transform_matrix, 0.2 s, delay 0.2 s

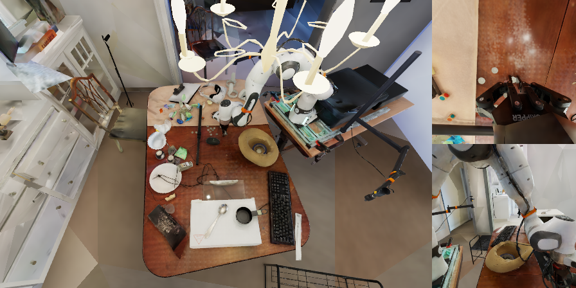R 559 -176 13, 0 0 -100, 26 96 0, 18. Camera 991 578 1195, -24 -49 -84, -90 43 0
matrix: -0.965 0.264 0.000 0.559 0.264 0.965 -0.001 -0.176 0.000 -0.001 -1.000 0.013; gripper: 0.018

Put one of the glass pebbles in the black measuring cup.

matrix: -0.983 0.172 0.060 0.567 0.173 0.985 0.006 -0.147 -0.058 0.017 -0.998 0.087; gripper: 0.000
